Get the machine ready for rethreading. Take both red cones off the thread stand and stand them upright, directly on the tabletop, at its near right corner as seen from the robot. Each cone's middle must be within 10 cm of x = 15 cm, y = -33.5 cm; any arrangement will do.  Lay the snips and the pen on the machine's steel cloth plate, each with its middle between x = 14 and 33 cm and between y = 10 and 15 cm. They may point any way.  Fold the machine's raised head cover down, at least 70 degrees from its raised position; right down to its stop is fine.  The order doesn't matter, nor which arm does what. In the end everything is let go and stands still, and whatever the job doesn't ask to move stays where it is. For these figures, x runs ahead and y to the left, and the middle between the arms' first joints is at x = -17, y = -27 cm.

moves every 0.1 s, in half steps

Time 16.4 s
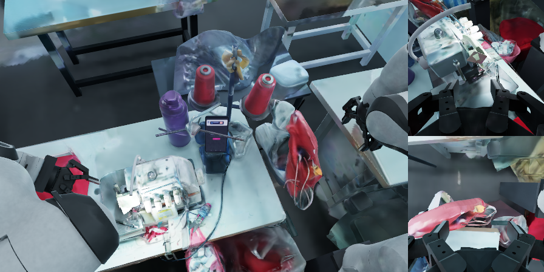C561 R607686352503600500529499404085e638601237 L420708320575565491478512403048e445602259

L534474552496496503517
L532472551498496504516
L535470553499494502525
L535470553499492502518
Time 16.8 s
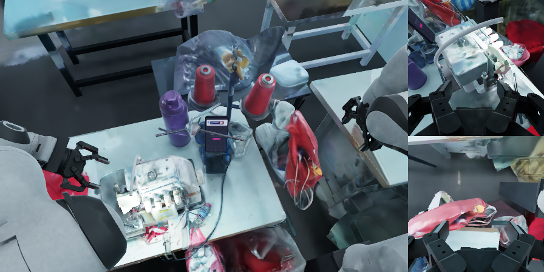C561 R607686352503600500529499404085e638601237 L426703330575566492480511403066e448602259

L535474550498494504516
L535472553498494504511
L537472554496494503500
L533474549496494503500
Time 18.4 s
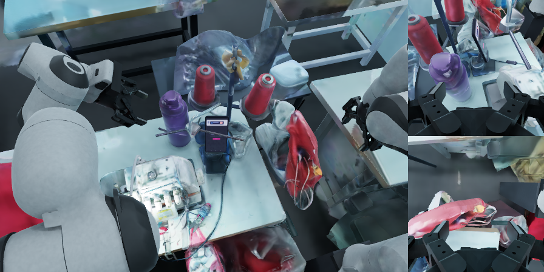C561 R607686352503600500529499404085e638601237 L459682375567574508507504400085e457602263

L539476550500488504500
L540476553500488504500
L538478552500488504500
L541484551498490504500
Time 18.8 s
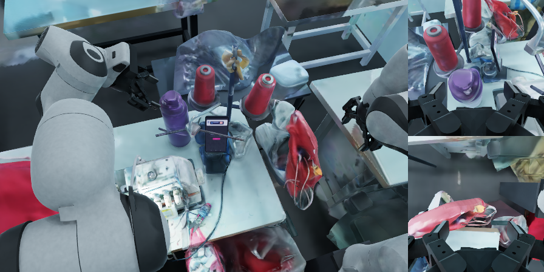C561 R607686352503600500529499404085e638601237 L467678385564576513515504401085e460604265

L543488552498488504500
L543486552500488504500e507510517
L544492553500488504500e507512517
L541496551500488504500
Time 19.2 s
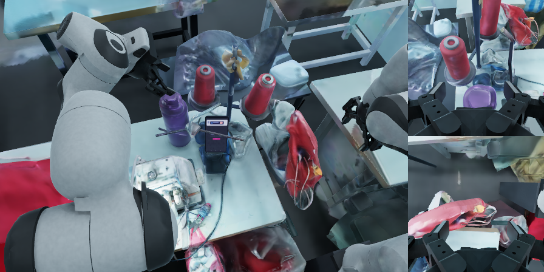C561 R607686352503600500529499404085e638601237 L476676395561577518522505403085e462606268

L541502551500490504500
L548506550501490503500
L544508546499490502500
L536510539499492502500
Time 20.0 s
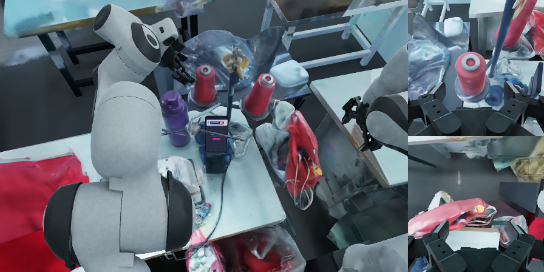C561 R607686352503600500529499404085e638601237 L490680410556579523532505405085e469613278

L514508512
L510504510
L509506509500498500500
L509506509
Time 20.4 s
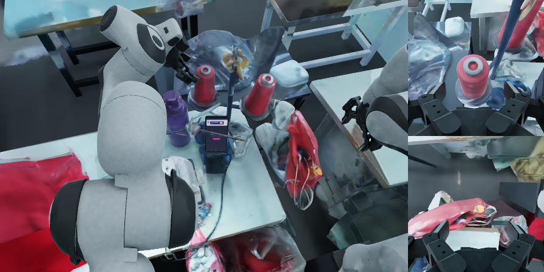C561 R607686352503600500529499404085e638601237 L492682412556579524533505406085e470614279

L511506508
L508504506502498501500
L504500505
hold
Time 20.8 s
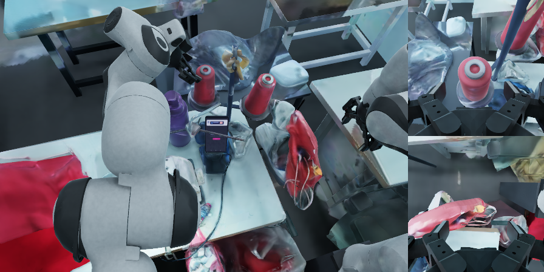C561 R607686352503600500529499404085e638601237 L494683413555579525534506406085e470615280

hold
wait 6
L509516505
L519534510
L527546517
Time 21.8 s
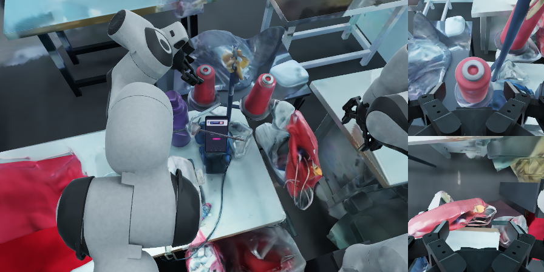C561 R607686352503600500529499404085e638601237 L496687413555580525534505406085e471616281

L526540516
L518524514
L512516511
L509510509
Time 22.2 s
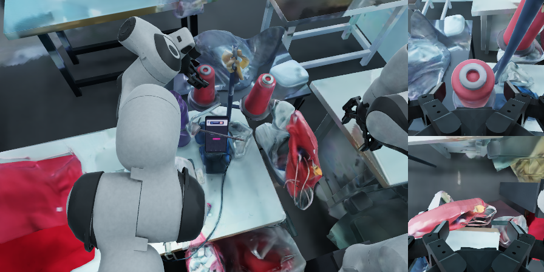C561 R607686352503600500529499404085e638601237 L500692415555579525534505406085e473618283

L510512507
L507510508
L509514509
L509514509
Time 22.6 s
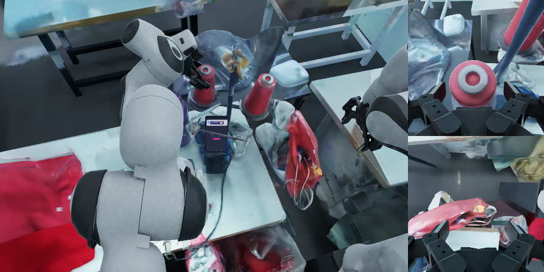C561 R607686352503600500529499404085e638601237 L501695416555579525534505406085e474619284

L510512507
L510512507
L507508508
L503504506500500500460
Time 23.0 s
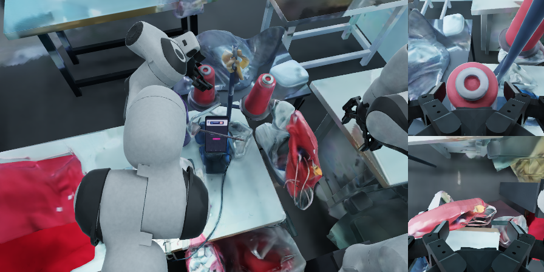C561 R607686352503600500529499404085e638601237 L503697416555579525534505406085e474620285

L500500504500500500460
L498500504500500500460
L499502502500500500460
L501502503500500500460
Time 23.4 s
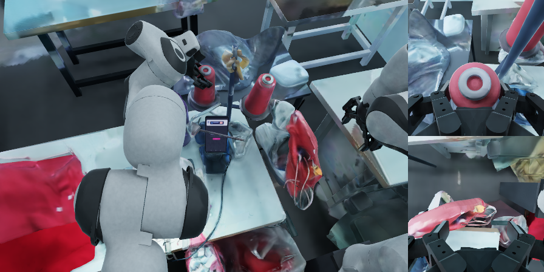C561 R607686352503600500529499404085e638601237 L503696417555579525534505406063e474621285

L501504503500500500460
L501502503500500500460
L499502502500500500460
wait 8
L502472501
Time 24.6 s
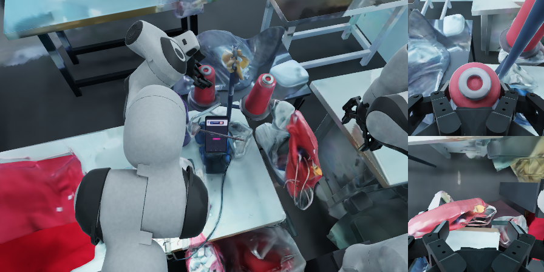C561 R607686352503600500529499404085e638601237 L503696417555579525534505406063e474621285

L502440501
L502402501
L497386496
L494394486497502501490
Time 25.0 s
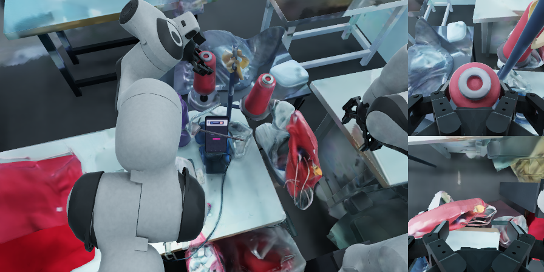C561 R607686352503600500529499404085e638601237 L503679417555580525534506406063e473617282

L492400477497504501490
L485404460500506500490
L478406448
L477416436498504499490
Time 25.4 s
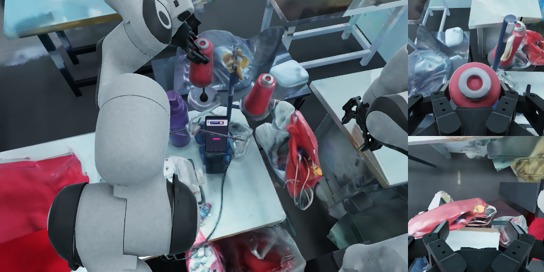C561 R607686352503600500529499404085e638601237 L500662411556580523531506405063e470612277

L479420432498504499490
L483422430500506500490
L483424425
L486430420500504500490
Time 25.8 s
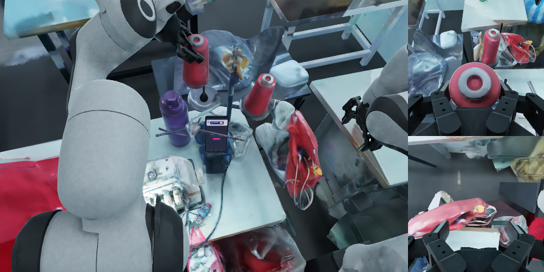C561 R607686352503600500529499404085e638601237 L496646397556580521527506404063e466604265

L487434418500504500490
L492442412498504499490
L496444410498504499490
L499458416
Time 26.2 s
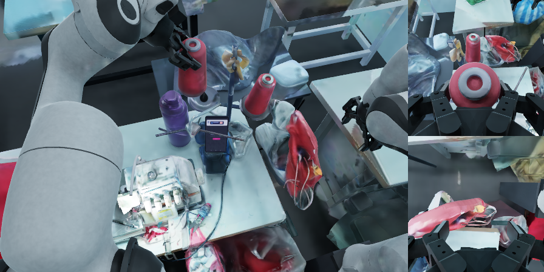C561 R607686352503600500529499404085e638601237 L494633378557580518524505403063e461597248

L503468427500504500490
L505476435
L508480434
L509484428501502498490
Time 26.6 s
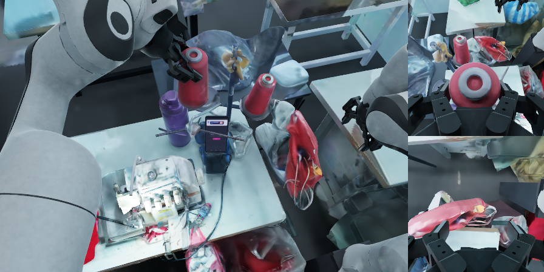C561 R607686352503600500529499404085e638601237 L495628365557580517522505402063e456594236

L511490429
L513500432501502498490
L518508432500504500490e489500435
L520512433e493502437
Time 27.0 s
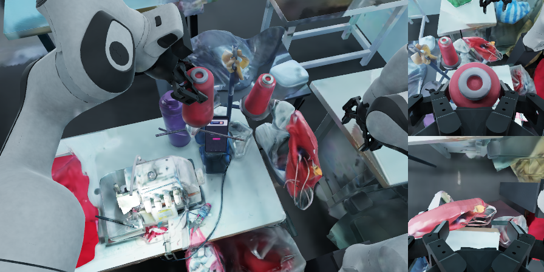C561 R607686352503600500529499404085e638601237 L499629351557581515519505402063e452594223

L519522442
L522530446502502496490
L524536447
L527540453
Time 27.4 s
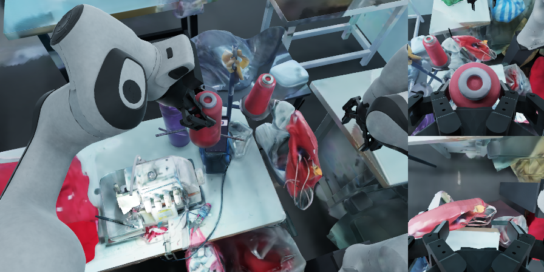C561 R607686352503600500529499404085e638601237 L503636341558580514517505402063e450595214

L527544458501502498490
L527548462
L526548468
L525548470504502497490
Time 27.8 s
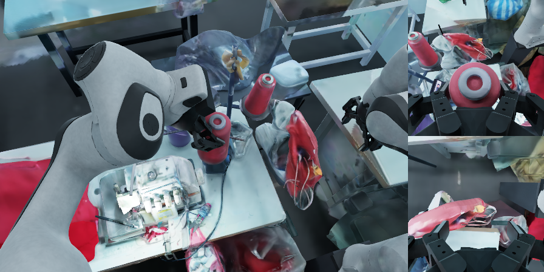C561 R607686352503600500529499404085e638601237 L509647334558580513516505401063e449596208

L528550469
L526552473
L527552476501502498490
L526552477
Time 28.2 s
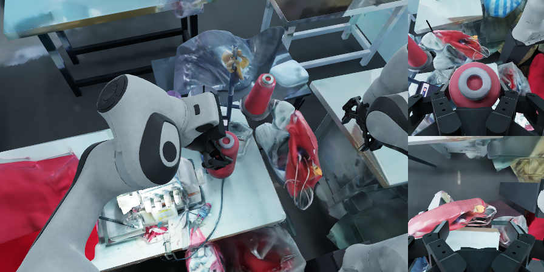C561 R607686352503600500529499404085e638601237 L513658329558580513514505401063e448597206

L526552480
L526554480501502498490
L526554480
L525554484
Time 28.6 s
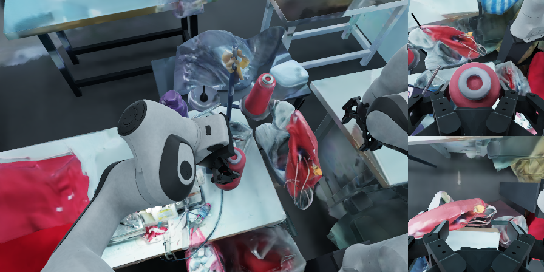C561 R607686352503600500529499404085e638601237 L519672325558581512513505401063e449597207

L525556486
L525554486500502496490
L524556488
L524556490
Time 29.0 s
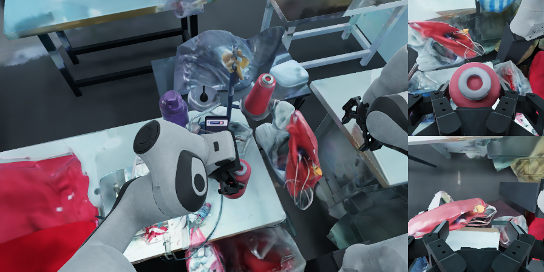C561 R607686352503600500529499404085e638601237 L524685322559580511512505401063e450596211

L524556488501502498490
L524558488
L525556491
L523556492
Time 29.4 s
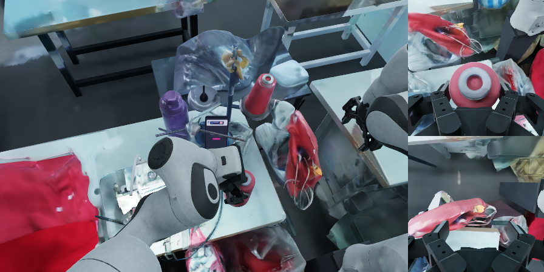C561 R607686352503600500529499404085e638601237 L528698320559580510511505401063e453594218

L522558489
L521558491501502498490
L520558492
L518558496
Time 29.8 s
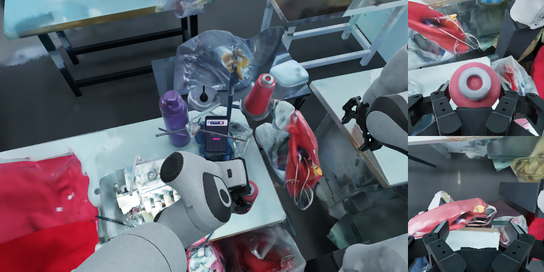C561 R607686352503600500529499404085e638601237 L532712318559580510510505401063e459594227

L515554497
L514552496502502496490
L510528498
L507518504
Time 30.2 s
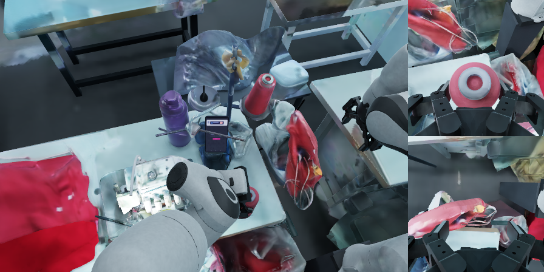C561 R607686352503600500529499404085e638601237 L534721317559580509508505400063e465594235

L504518502
L505526498
L504520500
L505506503
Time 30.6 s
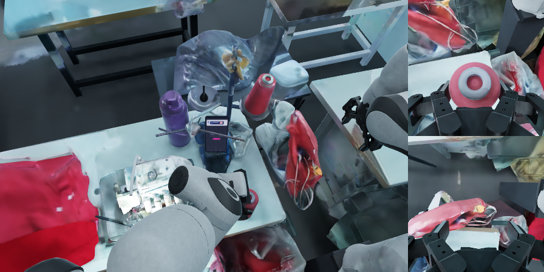C561 R607686352503600500529499404085e638601237 L535726317559580509508505400063e468595239

L504506502
L502508501
L502510501
L504508502
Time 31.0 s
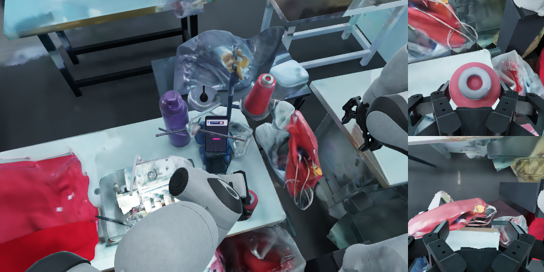C561 R607686352503600500529499404085e638601237 L535729317559580509509505401063e470595241

L504506502
hold
hold
hold
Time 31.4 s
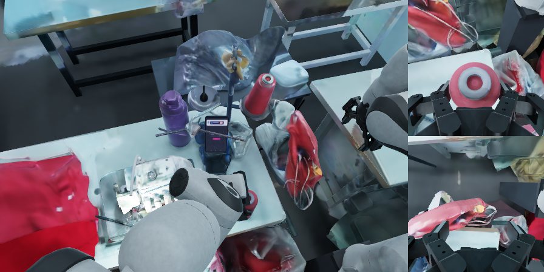C561 R607686352503600500529499404085e638601237 L535730317560580510509506401063e471596241

hold
hold
L501498498500500500522
L501498498500500500522
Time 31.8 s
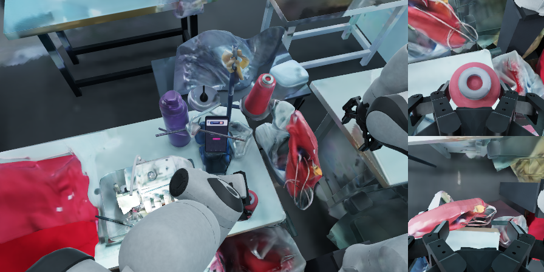C561 R607686352503600500529499404085e638601237 L535730317560580510509506401066e471596241

L500498500500500500522
L498500499500500500516
L498502499499500502508
hold
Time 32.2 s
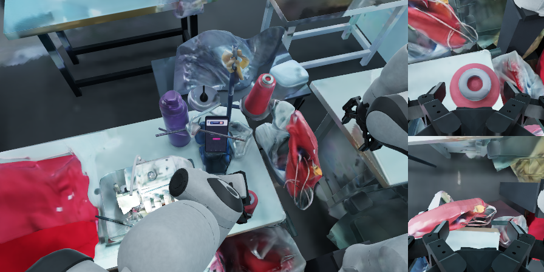C561 R607686352503600500529499404085e638601237 L535730317560580510509505401085e470596241

hold
hold
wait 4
L481478497
L465454493
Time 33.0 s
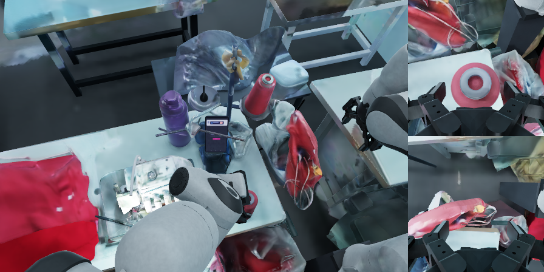C561 R607686352503600500529499404085e638601237 L534729317559580510509505401085e470595241

L448426488
L441422482
L439426483
L440428484
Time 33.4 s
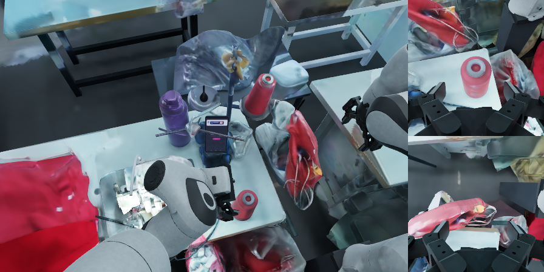C561 R607686352503600500529499404085e638601237 L522711315559580510509506401085e453594221

L440428481
L440428481
L444438482
L452446484
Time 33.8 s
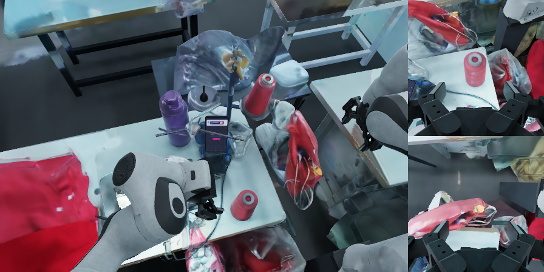C561 R607686352503600500529499404085e638601237 L510697313559580510509506401085e445598204

L474474489
L492492494
L501506498
hold
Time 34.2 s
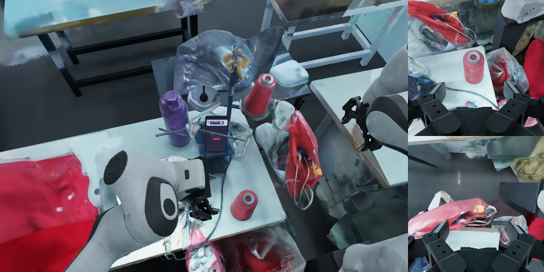C561 R607686352503600500529499404085e638601237 L508695312559580510509505401085e445599200

hold
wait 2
L501506498504510505500
L502512496510520512500
L500518496511526517500
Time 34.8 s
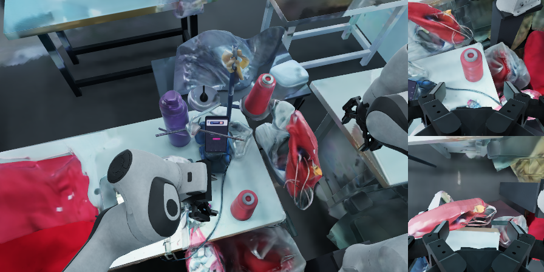C561 R607686352503600500529499404085e638601237 L508697311556583508498510401085e445599201

L501516498513530518500
L499518497513530518500
L499518497511530517500
L500520496511530517500
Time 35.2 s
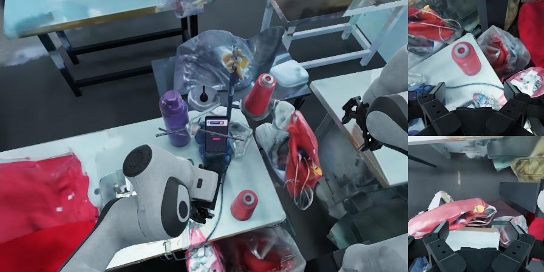C561 R607686352503600500529499404085e638601237 L508701310546589504473518405085e447598204

L501520498511530517500
L503520499513530518494
L501520498514530516494
L502520496512530516493
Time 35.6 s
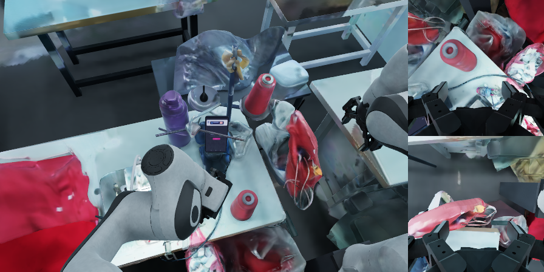C561 R607686352503600500529499404085e638601237 L508705309536593503450522416078e448597207

L500522496512530516500
L502524496513532518495
L502524496513532518500
L502524496511530517495
